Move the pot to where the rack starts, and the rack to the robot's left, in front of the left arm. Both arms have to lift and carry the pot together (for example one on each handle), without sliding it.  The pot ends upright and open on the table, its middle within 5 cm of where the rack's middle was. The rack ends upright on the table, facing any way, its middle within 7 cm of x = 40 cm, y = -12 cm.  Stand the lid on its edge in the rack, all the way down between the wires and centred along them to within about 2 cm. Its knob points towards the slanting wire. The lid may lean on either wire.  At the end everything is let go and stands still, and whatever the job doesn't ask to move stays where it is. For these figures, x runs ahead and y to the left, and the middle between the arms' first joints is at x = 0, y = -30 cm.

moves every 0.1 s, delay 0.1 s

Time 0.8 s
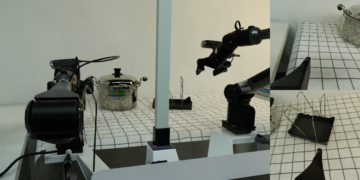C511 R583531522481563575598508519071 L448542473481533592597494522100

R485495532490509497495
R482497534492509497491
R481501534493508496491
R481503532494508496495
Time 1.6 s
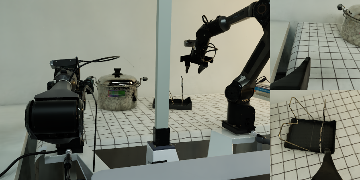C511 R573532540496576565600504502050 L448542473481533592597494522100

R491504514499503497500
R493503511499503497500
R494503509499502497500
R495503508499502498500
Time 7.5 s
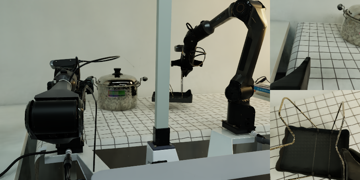C511 R566537550501576565600500499002 L448542473481533592597494522100

R493502465499494499498
R491504458499493499498
R494504469499495499498
R490504471499493499498
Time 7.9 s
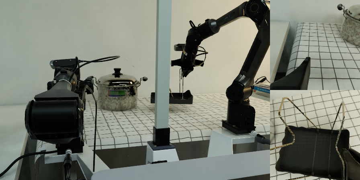C511 R563536538496576565600500505002 L448542473481533592597494522100

R485504468499490499498
R481504462499488499498
R487504472499492499498
R483504477499492499498
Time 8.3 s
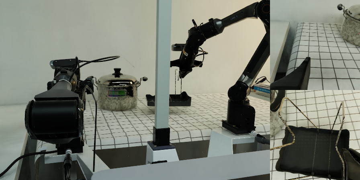C511 R557536528489576564599501516002 L448542473481533592597494522100

R476504477499490499498
R469504473499488499498
R477504481499491499498
R474504485500492498498
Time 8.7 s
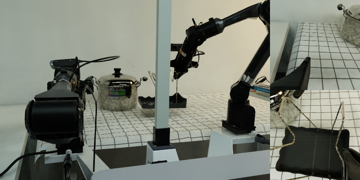C511 R550536520480576562596502528002 L448542473481533592597494522100

R468504487500492498498
R461504485500491498498
R470503489500493498498
R470504490500494498498
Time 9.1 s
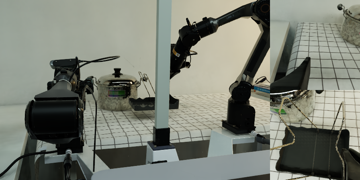C511 R539536515475576560593502536002 L448542473481533592597494522100

R465504489501494498498
R459504487501493498498
R470504490501495498498
R471505489500496498498
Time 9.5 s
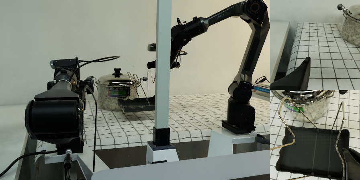C511 R528536512471576558590502543002 L448542473481533592597494522100

R468505486500496498498
R462505483501495499498
R472505487501496499498
R475510486501496498498
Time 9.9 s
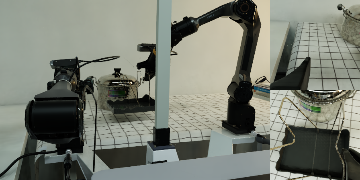C511 R517536507468576557588502547002 L448542473481533592597494522100

R477514485500496498498
R476515484500496498498
R482513487500497498498
R489515493
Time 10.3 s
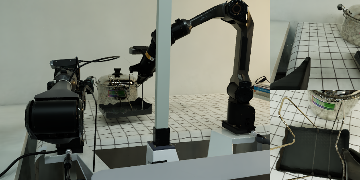C511 R509539502466576556586501551002 L448542473481533592597494522100

R495517497
R497519498
R498519498
R500519498
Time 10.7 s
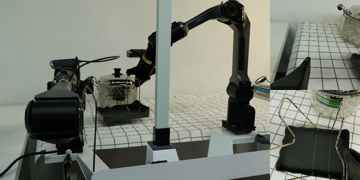C511 R507542502466576556586501551002 L448542473481533592597494522100

R500515498
R500514498
R500515498
R501517498
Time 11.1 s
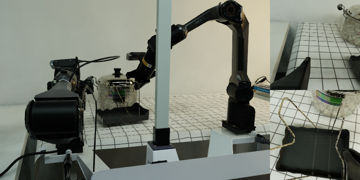C511 R507545502466576556586502551002 L448542473481533592597494522100

R501515498
R501512498
R501509498
R501508498
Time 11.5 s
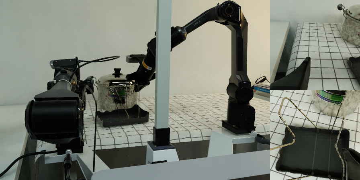C511 R507547502466576556586502551002 L448542473481533592597494522100

R502509498
R502507498
R501504499
R501503499
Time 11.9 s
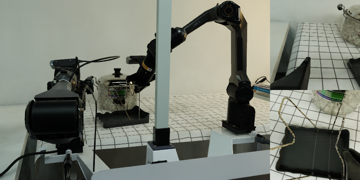C511 R507548501466576556586501551002 L448542473481533592597494522100

R501503499
R501503499
R501503500
R501502500
R501502500
R501502500
R501502500
R501502500
R501502500
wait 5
R500501500500499500534 L501486505496501500491
R500501500500499500534 L502473511493502499491
R500499500500500500523 L503461515491503499495
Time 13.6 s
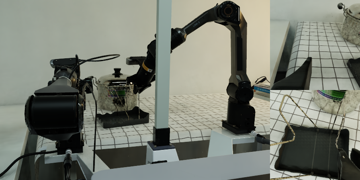C511 R507550501466576555585500552022 L448540473482536591597494522094

R498494501501501501505 L503470512493503499500
R505479491 L504469523491505499491
R512466481 L504464535487506498491
R514465487498504501500 L503464542488506498488
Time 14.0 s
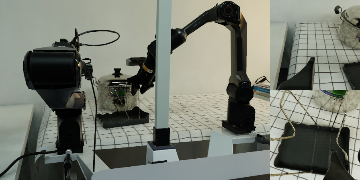C511 R508548499466576555585499553035 L449529479485545588598496519085

R513472499495507501500 L502471542490506498491
R512479508493509501500 L501480540491506498500
R510485509494508501500 L501489528493504498500
R508490517493510501500 L500492530494504498493
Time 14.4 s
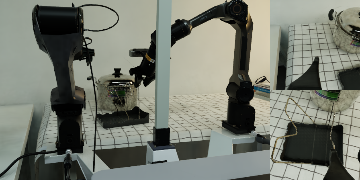C511 R511541497469579553587501549035 L449519492492555583599496513075

R506494525492511502500 L500494534493504498493
R506496531490513502500 L499493541492504498500
R504497523493509502500 L499494531495503498500
R503498524493509503500 L500498531495503498492
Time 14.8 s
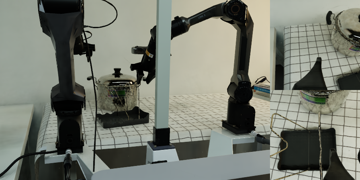C511 R514539505475583550592506538035 L449516504496562578599495509068

R503498528492510504500 L500503535494505497492
R503498533490511505500 L499502542494505497500
R501497524492508504500 L500502531496504498500
R501496525493508505500 L500505531496503498494
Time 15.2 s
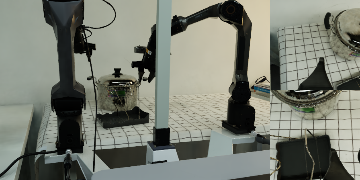C511 R516539514478586546596510527035 L448517516501567574600493505060

R502495530493509507500 L499508534495504498494
R504494537492511508500 L499511540494505497500
R502494528494508507500 L500509530496504497500
R503492528495508508505 L500511529496504497493
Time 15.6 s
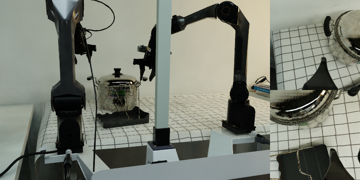C511 R518539524478589541597517515035 L448520527505571570600492501055

R504491533496509509505 L499514532496504497493
R505489537496510510500 L499517536496504497500
R504491530497508509500 L499514528497503498500
R504491526498506508500 L500513523497503498494
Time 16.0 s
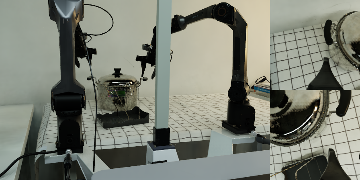C511 R520537534476589539597524505040 L447525538510574566599489497048

R503491523498505507500 L500512519498503498494
R503491522499505507500 L500511518498503498500
R503491518499504506500 L500510515498502498500
R502492515500504506500 L500508512498502498500
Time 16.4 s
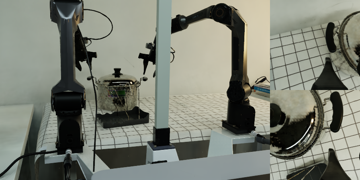C511 R522536541473589538596529498040 L447530544513576564599488495043

R501492513500503505500 L500506510
R500493512500503505500 L501505509
R500493512500503505500 L501504508
R500493512500503505500 L501504508499501498500
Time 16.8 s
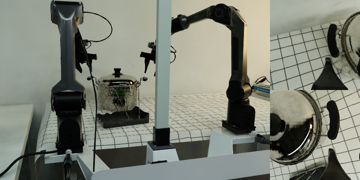C511 R524535544472588538595532495040 L447532547514577562599487494043

R500492512500502504500 L501504509
R499493509501502504500 L501503506
R498494506501501503500 L501502503
R498495504501501503500
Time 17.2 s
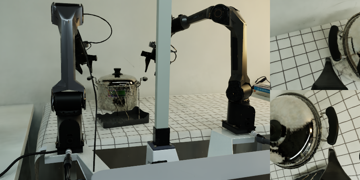C511 R524534546471588538594534494040 L447534549515577562599486493043

R498495504
R498495504 L501499501
R498495503
R499496503
R499496502
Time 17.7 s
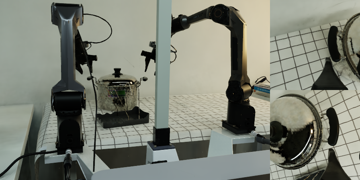C511 R524534547470587538593535493040 L447534549516577562599485493043

R499497501
R499498500
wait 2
R496507512500499500500 L499508513
R491515524500497500500 L499516525500498500500
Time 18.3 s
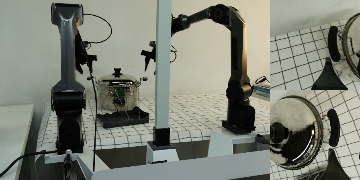C511 R523534548469587539593536493040 L447534550516577562599485493043

R493514521 L500514521
R493519519 L500515520
R491521518499498499500 L502515522
R490524517 L503516523
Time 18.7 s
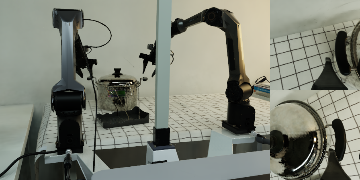C511 R521538554468587538593536495040 L446540556516578561599484495043

R491525514 L504518521
R494518507 L504511513
R497509504 L503503508
R499503502500500500460 L502498504502498501460
